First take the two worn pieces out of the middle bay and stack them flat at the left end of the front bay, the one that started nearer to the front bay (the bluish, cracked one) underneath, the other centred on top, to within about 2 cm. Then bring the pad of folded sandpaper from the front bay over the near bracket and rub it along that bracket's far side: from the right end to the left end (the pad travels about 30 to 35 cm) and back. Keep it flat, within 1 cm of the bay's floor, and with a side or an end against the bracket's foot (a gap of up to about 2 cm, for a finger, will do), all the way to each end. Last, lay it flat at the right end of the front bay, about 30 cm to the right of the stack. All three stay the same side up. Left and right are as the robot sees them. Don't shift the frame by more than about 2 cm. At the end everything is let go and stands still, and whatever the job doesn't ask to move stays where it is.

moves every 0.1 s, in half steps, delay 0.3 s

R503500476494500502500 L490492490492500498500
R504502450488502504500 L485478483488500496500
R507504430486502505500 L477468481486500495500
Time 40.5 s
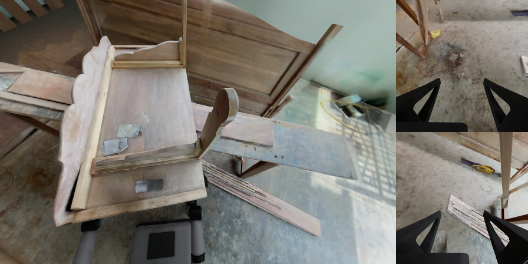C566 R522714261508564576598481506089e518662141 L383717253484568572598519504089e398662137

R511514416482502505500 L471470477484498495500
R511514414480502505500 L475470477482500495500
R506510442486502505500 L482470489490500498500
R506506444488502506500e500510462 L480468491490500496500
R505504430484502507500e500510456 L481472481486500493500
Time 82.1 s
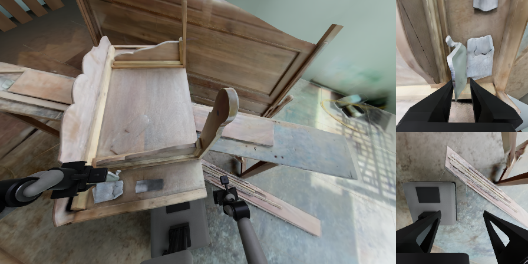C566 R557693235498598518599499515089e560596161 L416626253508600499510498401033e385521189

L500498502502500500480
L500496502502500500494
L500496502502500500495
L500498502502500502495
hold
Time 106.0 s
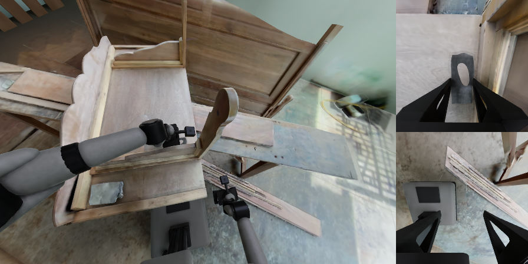C566 R557693235498598518599499515089e560596161 L488639297518598501515499401043e427551242

L518498503
L516498502
L516498500
L516498500
L514498502
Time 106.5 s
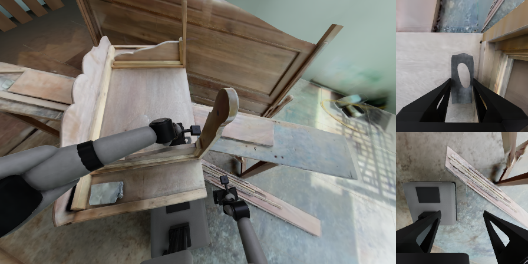C566 R557693235498598518599499515089e560596161 L494639298517598502515499401043e432552243

L508498501
hold
hold
hold
L498476500
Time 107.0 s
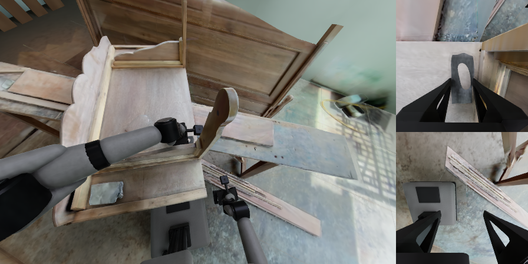C566 R557693235498598518599499515089e560596161 L497639299518598502515500401043e434552244

L498456500
L485424494
L461402492
L435396490
L425398487
L426398481
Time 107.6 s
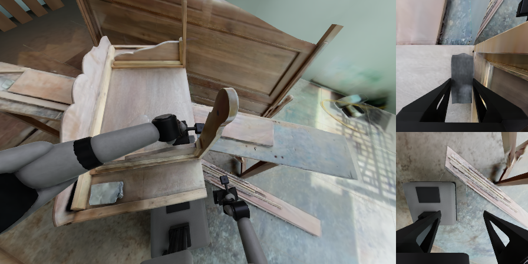C566 R557693235498598518599499515089e560596161 L496627297519598502514499401043e429546243

L431398477
L441408465
L448418454
L464442442
L475456441
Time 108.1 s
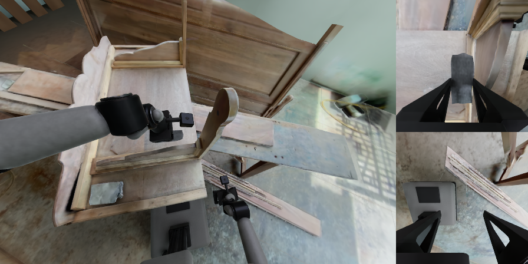C566 R557693235498598518599499515089e560596161 L483605292518598502515499401043e415531238

L488474435
L494482432
L505494430
L509506429
L514522433
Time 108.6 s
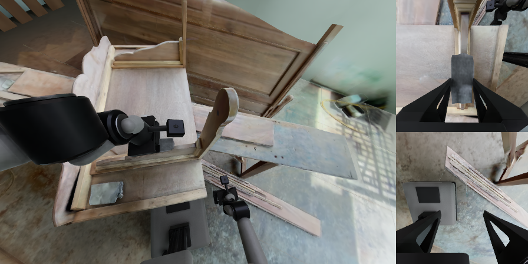C566 R557693235498598518599499515089e560596161 L477593277518598502515499401043e406524230

L519532440e503536509
L528544450e512542516
L535550455
L539558468
L537566471e531548521
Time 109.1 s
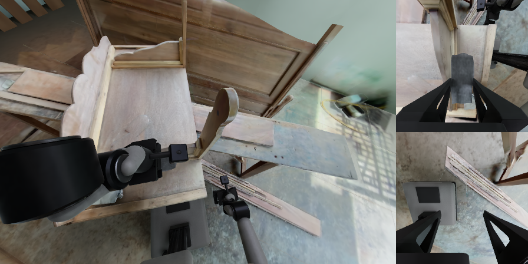C566 R557693235498598518599499515089e560596161 L481598261517598503516501401043e404533229

L536564479e532530519
L536558487
L541556496
L540562490e538528518
L536562491e536522516
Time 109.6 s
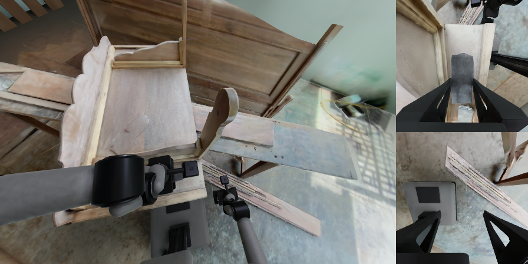C566 R557693235498598518599499515089e560596161 L488612256516599502516499401043e410543233

L531554497
L524532500
L515530496
L507532497
L506532499
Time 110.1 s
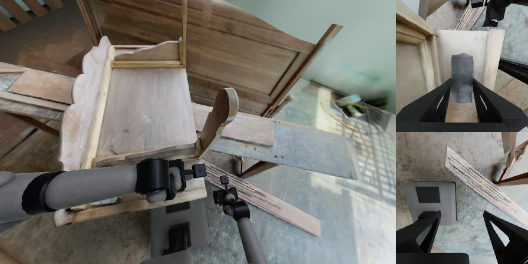C566 R557693235498598518599499515089e560596161 L496628256516599501516499401043e417551237

L507526497
L507520495e510500503
L505516495e508498503
L503514496
L506512499
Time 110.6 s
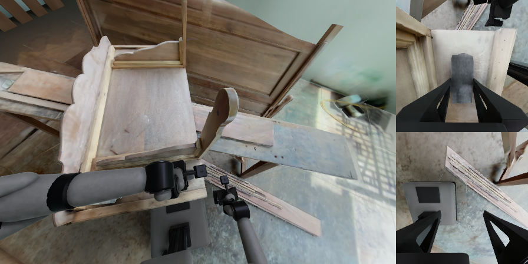C566 R557693235498598518599499515089e560596161 L497634256517599503516500401043e420555237

L506512499
L505512497
L503508494
L503504494
L502500498
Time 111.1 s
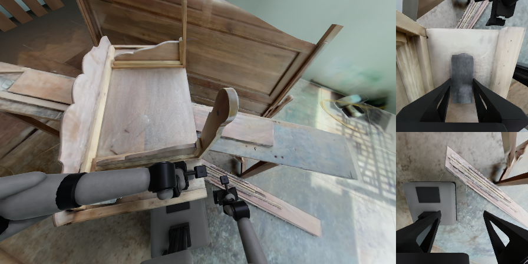C566 R557693235498598518599499515089e560596161 L498638256517599503516500401043e421555237

hold
hold
hold
hold
hold
hold
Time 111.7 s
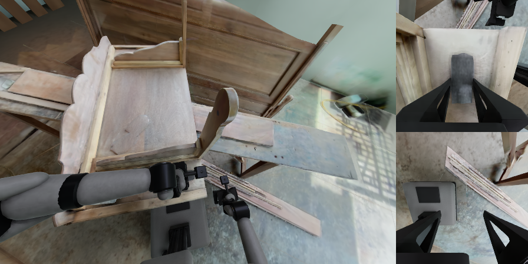C566 R557693235498598518599499515089e560596161 L498638256517599502516499401043e421556237

L500498500500500500529
L500498500500500500529
L500498498500500500526
L500498498500500500507
hold
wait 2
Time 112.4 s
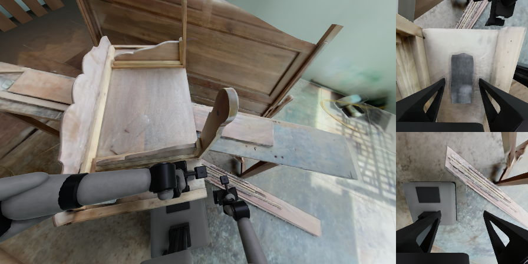C566 R557693235498598518599499515089e560596161 L498638255517599502516499401070e421556237

L498480500
L500460500
L490430498501500496500
L472408508503498492500
L445406502504498486512
L430410495503496482512
L424416495503496480514
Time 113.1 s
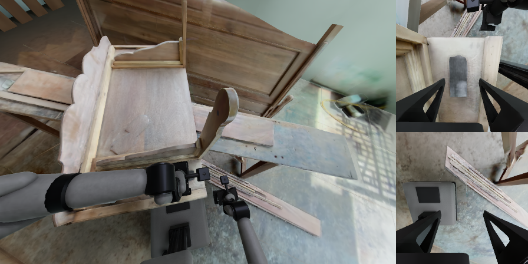C566 R557693235498598518599499515089e560596161 L500629254521598501514498401070e418552236

L427422501505496481508
L452452507506496489505
L474484510
L497496506
L499496504
